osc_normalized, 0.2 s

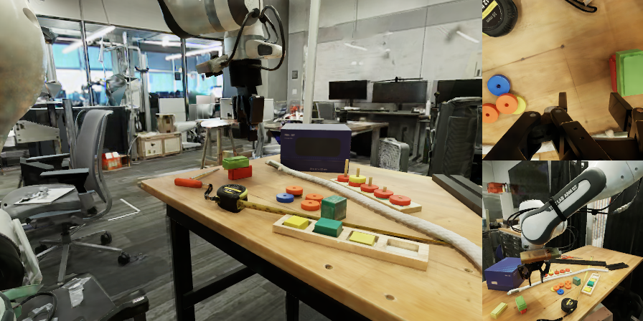R 541 244 123, 3 -1 -100, 34 94 0, 44. Camera 58 -288 220, 64 74 -21, 75 -66 -1

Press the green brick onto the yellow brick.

[0.025, 0.088, -0.009, 0.000, 0.002, 0.062, -0.20]
